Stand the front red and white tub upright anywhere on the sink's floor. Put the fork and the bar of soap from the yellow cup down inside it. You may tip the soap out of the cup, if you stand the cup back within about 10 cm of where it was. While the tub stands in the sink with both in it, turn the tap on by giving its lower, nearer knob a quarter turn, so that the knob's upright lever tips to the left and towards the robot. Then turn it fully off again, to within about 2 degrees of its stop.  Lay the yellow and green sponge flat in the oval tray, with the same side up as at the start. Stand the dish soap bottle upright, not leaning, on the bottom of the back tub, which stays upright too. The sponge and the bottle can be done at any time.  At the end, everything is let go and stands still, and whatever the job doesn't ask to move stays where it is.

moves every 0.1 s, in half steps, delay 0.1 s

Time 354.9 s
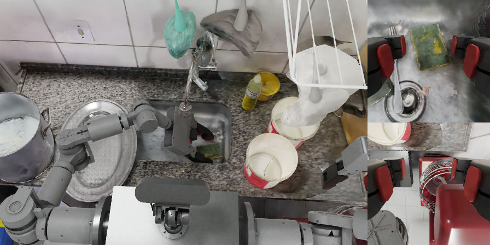C564 R620740323502600498600498495106e648673282 L526850391559581495488502401106e401758364

L500504500e500490504
L502502498
L500504500
L500504500
L500504500
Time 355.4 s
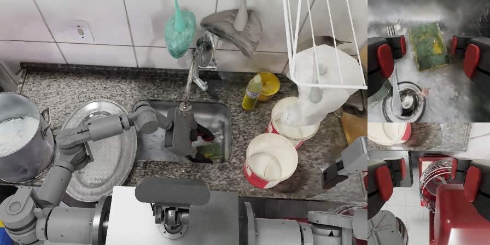C564 R620740323502600498600498495106e648673282 L527852391559581495488502401106e401757364

L500506500
L500504500
hold
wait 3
L500502500500500500479
L500504500500500500479
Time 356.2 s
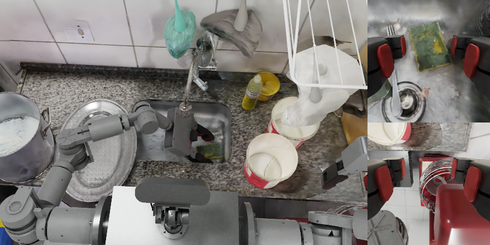C564 R620740323502600498600498495106e648673282 L526852391559581495488502401096e401758364

L500504500500500500479
L500504500500500500483
L500502500500500500491
L500502500500500500480
L500502500500500500460
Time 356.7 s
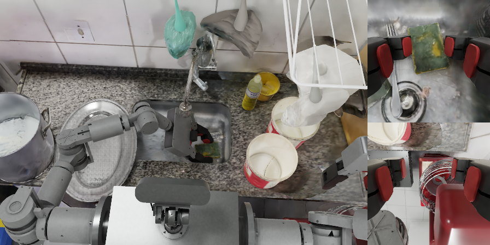C564 R620740323502600498600498495106e648673282 L526853391559581495488502401057e401758364

L500500500500500500460
L500500500500500500462
L500502500500500500463
L500500500500500500463
L500490498
L500482500
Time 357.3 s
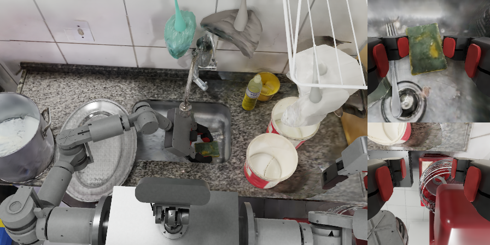C564 R620740323502600498600498495106e648673282 L526853391558581495488502401050e401758364

L500470502
L500458502
L500474500
L500494500
hold
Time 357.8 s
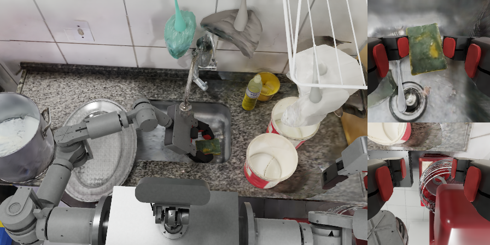C564 R620740323502600498600498495106e648673282 L527846391559581495488503401050e400754366

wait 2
L486494507500500502490e498492504
L452478527503500510490e489468513
L407454550505500520490e475438522
L368424564508500526490e463410524
L338398566510500529490e451390519
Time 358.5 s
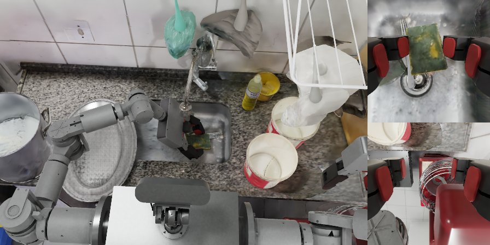C564 R620740323502600498600498495106e648673282 L512840398550587497487503401049e396745368

L319372559510500531490e447376511
L310354542508498532490e444372497
L315346521508496532490e445376485
L330352502508496528490e448386475
L355372489507498522490e452406469
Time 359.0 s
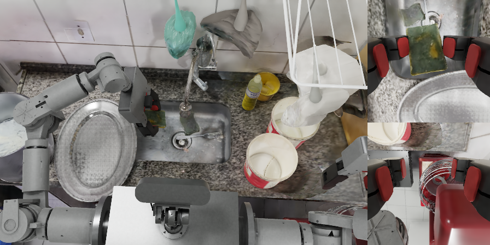C564 R620740323502600498600498495106e648673282 L464804408523597504487507401049e383715368

L391400485505498516490e462430472
L435440488503498510490e481460481
L478478495e494486492
L496496498
hold
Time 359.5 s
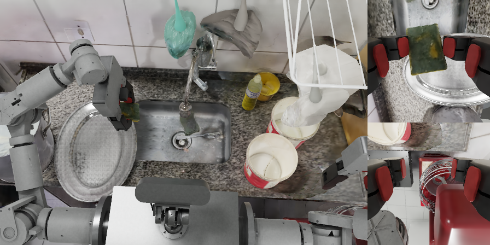C564 R620740323502600498600498495106e648673282 L444786406513599508488509401049e375701363

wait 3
L494504502e492502498
L477514509502496498490e468508496
L455526515502492494490e437516490
L437540512499490490490e415524481
L424552505497488490490e400530472
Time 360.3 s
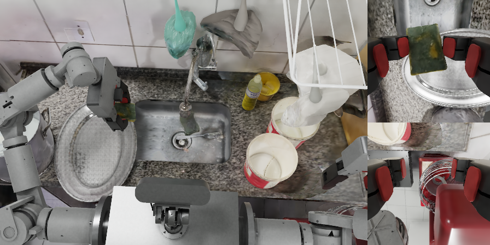C564 R620740323502600498600498495106e648673282 L438790407516598509491510401048e367703361

L417564491495486488490e395536460
L420570477493486486490e393542448
L430570462493486486490e400542442
L443566453493486486490e412540439
L457556451493488488490e428536442
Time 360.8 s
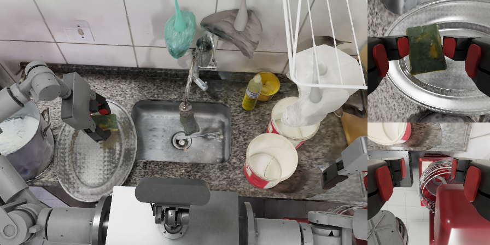C564 R620740323502600498600498495106e648673282 L417808402525597507504506400048e341713350

L473540460495492490490e451526453
L486524473496494494490e472516470
L494508492e489506489
hold
hold
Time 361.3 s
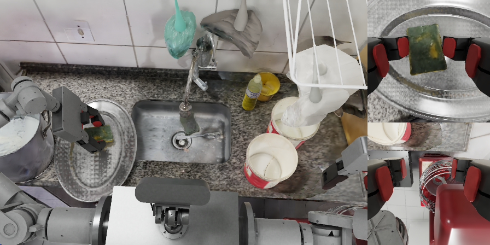C564 R620740323502600498600498495106e648673282 L412815395530595505510502401048e331718341

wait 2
L500500500500500500540
L500500500500500500540
L500500500500500500540
L500500500500500500527
L500500500500500500536
L500500500500500500509
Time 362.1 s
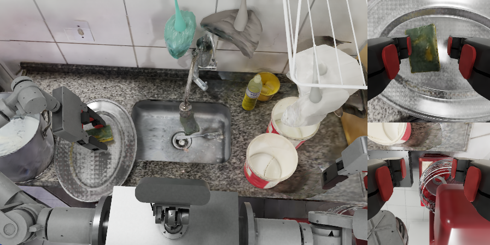C564 R620740323502600498600498495106e648673282 L412815395531595505510501401102e331718341

hold
hold
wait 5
R492498506502502500500e496496500
R473494522506506498500e482482501
R446492541510510497500e464466502
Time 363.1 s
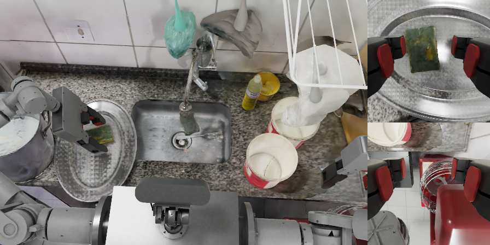C564 R618740324502600500600498493106e647672282 L412815394531595505510501401106e331718341

R419490559512514497500e446454505
R398494572516518497500e430446510
R379502582518518497500e415442513
R363514585516518497500e401444520
R353530581514516499500e393450527
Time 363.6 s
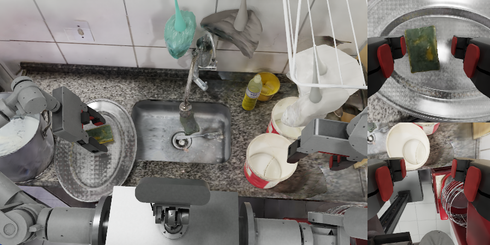C564 R592739342505599513598498478106e630660284 L412815394531595505510501401106e331718341

R348546571512514501500e390458529
R353560557510512501500e392470531
R362570544506510502500e396480532
R378572532504508504500e406488530
R401568518502506504500e421496525
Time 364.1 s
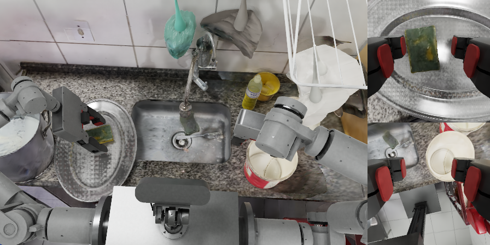C564 R554753358506598521594502467106e603651292 L412815394531595505510501401106e331718341

R428556508e439500520
R458536503500502500500e463502512
R484514501e486500505
hold
hold
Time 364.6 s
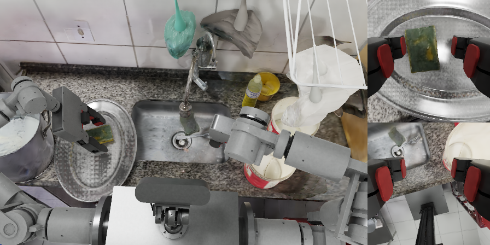C564 R541763360505597522593503465106e591650295 L412815394531595505510501401106e331718341

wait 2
R507504520504504498500e496500504
R524518569514510493500e481502511
R546530623525514488500e461504516
R564532662533512482500e447508521
R573528680539508478500e435514526
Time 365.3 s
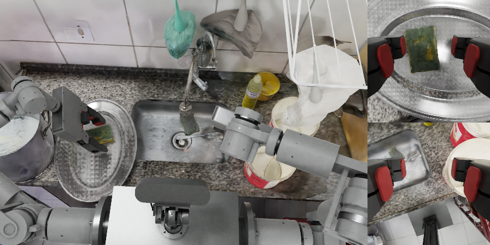C564 R547767379513593534591502458106e585651298 L412815394531595505510501401106e331718341

R571526672539500476500e431518526
R553522647533492476500e433520526
R537520616525488478500e441522524
R521520579515488483500e455518517
R509516544507492492500e473512510
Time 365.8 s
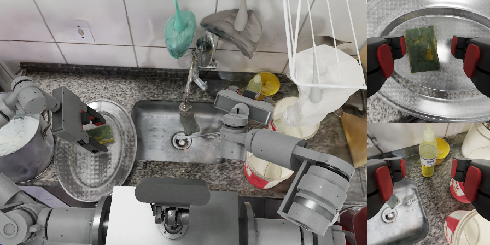C564 R562773417528575560592496461106e570655304 L412815394531595505510501401106e331718341

R503506516504496498500e490504503
hold
hold
hold
hold
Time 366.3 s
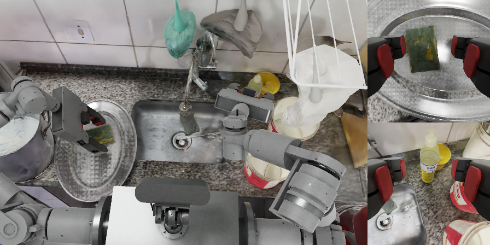C564 R563775421529573562593495463106e567657306 L412815394531595505510501401106e331718341

R505506510e501504512
R514520531504502498500e502514540
R521536553508502496500e504526566
R520548561508500496500e507534578
R511550553506498496500e506536570
R504538534e503526546
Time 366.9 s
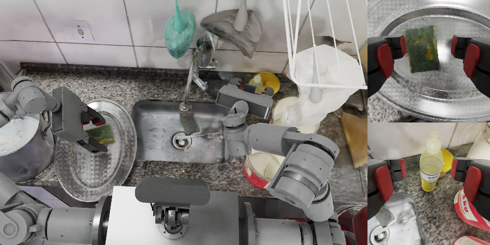C564 R567783432531569566592495462106e568662317 L412815394531595505510501401106e331718341

R501514514e503510518
hold
hold
hold
hold
R500500500502500500460
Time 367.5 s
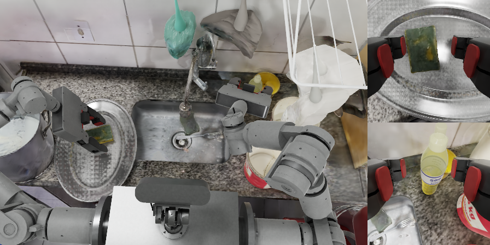C564 R567786435531568566593494463106e568665323 L412815394531595505510501401106e331718341

R500500500502500500460
R500502500500500500460
R500502500500500500460
R500500500500500500460
R500498500500500500477
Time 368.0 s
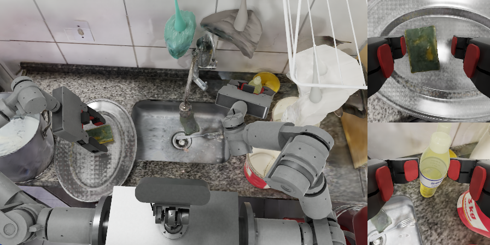C564 R567787435531568566593494463030e568665323 L412815394531595505510501401106e331718341

R500500500500500500486
R500500500500500500486
R500500500500500500486
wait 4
R496466494500498498490
R491432491498496496490
R483414483495492486490e538484492
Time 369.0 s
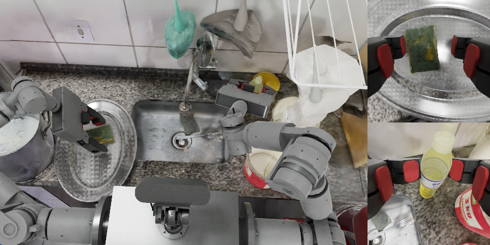C564 R566782434531568566593492464025e569664322 L412815394531595505510501401106e331718341

R474410474492486474490e524490497
R476418475490482471490
R479428481488480473490
R483436485486478473490
R483442487484478473490
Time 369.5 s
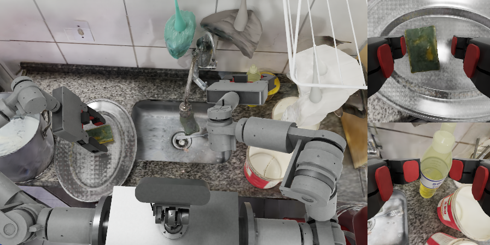C564 R560761429536566566593468480025e572661319 L412815394531595505510501401106e331718341

R487450485484478475490
R491454483485478477490
R495460478483478477490
R499466476480478475490
R505478476481480479490
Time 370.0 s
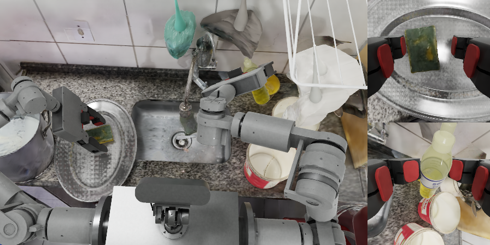C564 R557748424538567563584446507026e572660317 L412815394531595505510501401106e331718341

R509486475483482481490
R507490480487486485490e495492478
R509498481487486487490e491490477
R509502477485484485490
R509502477487488485490
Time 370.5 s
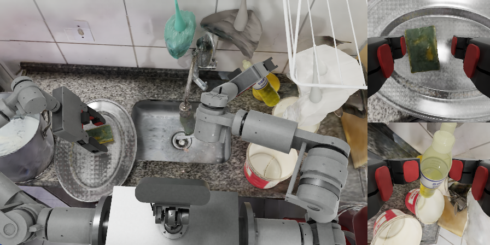C564 R559745418539570559572437527026e572659315 L412815394531595505510501401106e331718341

R511510481489490487490
R511516483489490489490
R513518481487490489490
R513518483487490487490e492500496
R507510492494494492490e490500493
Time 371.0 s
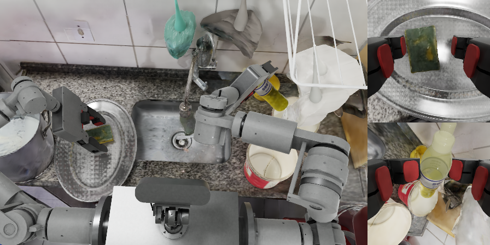C564 R562748413542572555561433541026e573659315 L412815394531595505510501401106e331718341

R508512494496498496490
R509520491494498494490
R511524491494498492490
R513524491494496492490
R513524491494496492490
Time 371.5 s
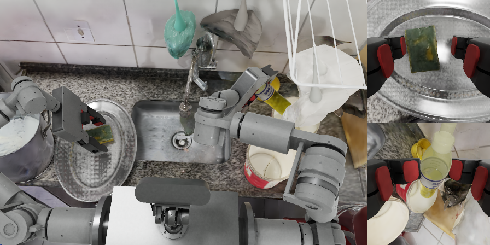C564 R565753411545573552556432547026e571659316 L412815394531595505510501401106e331718341

R511522491494498492490
R511522491494498492490
R508514496496498496490
R510512497e509504511
R516518495500502498490
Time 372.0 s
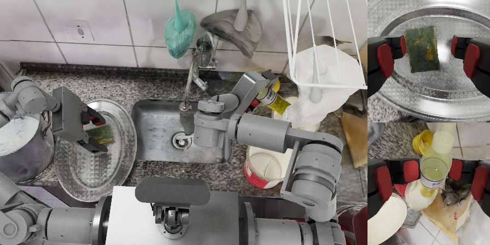C564 R568758409548572550551431551026e570661318 L412815394531595505510501401106e331718341

R518520495500504496490
R518520495
R518520495498502496490
R520520495
R520520495500504496490
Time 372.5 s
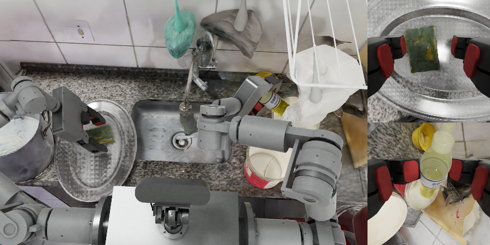C564 R573763407551572548551430550026e571661319 L412815394531595505510501401106e331718341

R520520493
R520518497504506500490e505504510
R522516499508512504490e504504508
R522516501508514506490
R522516501508512504490
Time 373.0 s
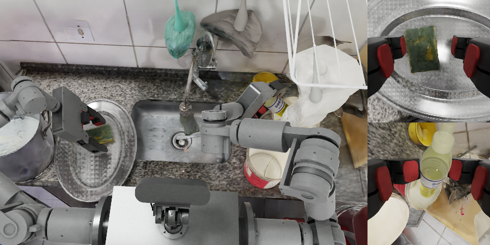C564 R578768406554570547555428544026e571662321 L412815394531595505510501401106e331718341

R516512499506508502490
R514510503510514505490
R521512509515520509490
R519510509512518507490e507510520
R517508509513522509490e506514526
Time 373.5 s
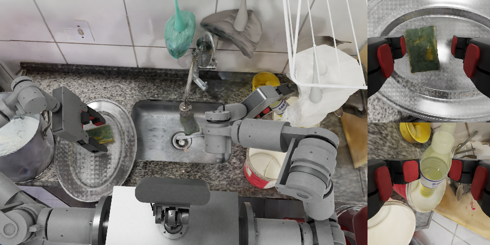C564 R583771407557568546564428528026e570663322 L412815394531595505510501401106e331718341

R517508509517528511490
R514504505519530511490
R512502503519528509490
R512502501521528509490e502518526
R512502499523528511490e508520532
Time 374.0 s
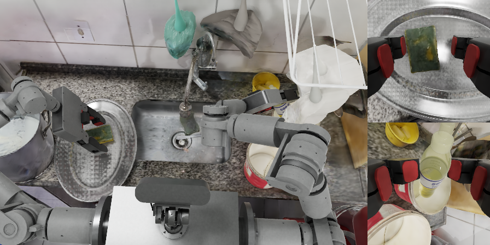C564 R587773409562566542574433498026e567667325 L412815394531595505510501401106e331718341

R512504499523528511490
R512502499523528511490
R514500497523526509490
R512500495523526509490e507514520
R512500493527524510490e515512523
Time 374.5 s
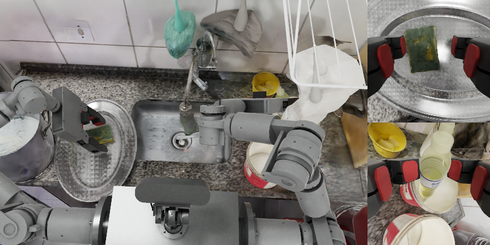C564 R590773409566564539575444464026e566669328 L412815394531595505510501401106e331718341

R514502493527524510490
R513502491527522508490
R513504487529522508490
R515506483526516506490e508504507
R517506483522512505490e521502513
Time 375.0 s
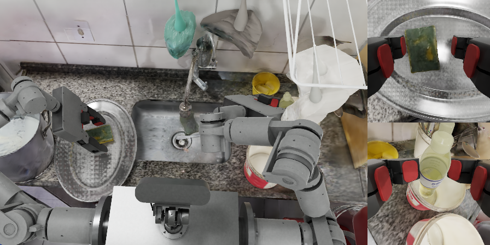C564 R594774406569559541568464436026e566670329 L412815394531595505510501401106e331718341

R519506485520512507490
R513502491512506503490
R513504491512510503490
R521506489519518509490e511508513
R519504491514514507490e519508519
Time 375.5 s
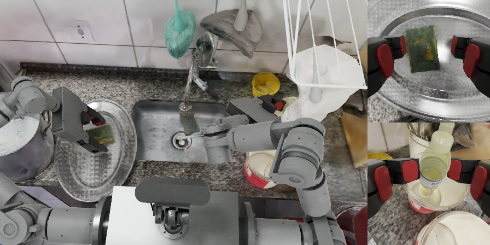C564 R598775403571556543562479424026e568670330 L412815394531595505510501401106e331718341

R517506489513520509490
R517508487515528513490
R521512491507520512490
R524516497497510512490e549502519
R522516499495506512490e559500518
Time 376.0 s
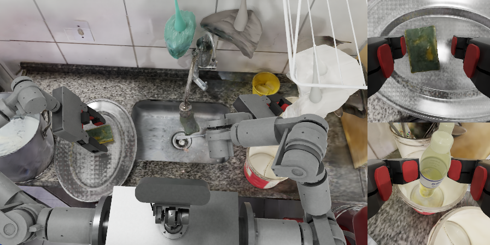C564 R603777400573559535549492413026e571672334 L412815394531595505510501401106e331718341

R522516499495506512490
R514510499496504508490
R508514502498502504514
R506522502
R506522502500500502515
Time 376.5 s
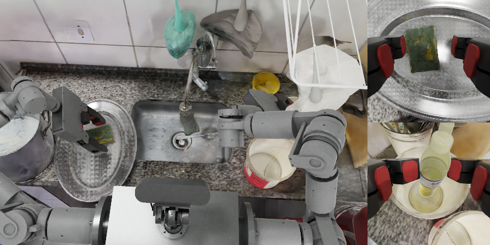C564 R607781400569565531546493412026e581672336 L412815394531595505510501401106e331718341

R504518502498500502509
R502510502498500502516
R502506500500500502518
R502502500500500500524
R500502500500500500519
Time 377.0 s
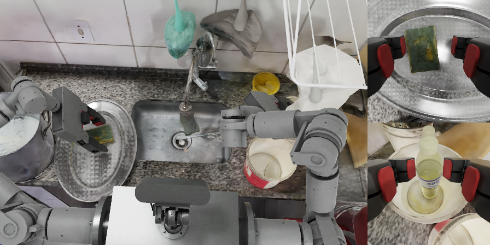C564 R608784401568566531546493412055e583673338 L412815394531595505510501401106e331718341

R500500500500500500506
R500500500500500500509
R500502498500500500507
hold
hold
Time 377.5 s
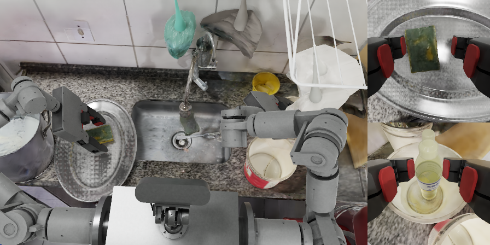C564 R609784401568566530546493412063e583673338 L412815394531595505510501401106e331718341

R500500500500500500505
hold
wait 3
R500500500500500500526
R500500500500500500526
hold
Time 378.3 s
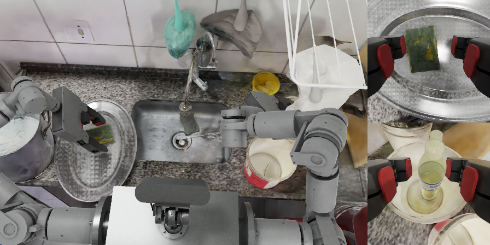C564 R609784401568566530546493411084e583673338 L412815394531595505510501401106e331718341

hold
hold
hold
hold
hold
